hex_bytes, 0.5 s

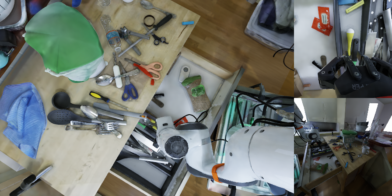R 69 841 -71, -6 100 5, -58 0 -81, 33. Camera 754, 0 99 13, 100 0 0

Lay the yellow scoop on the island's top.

8017EA9168047FD814C0B
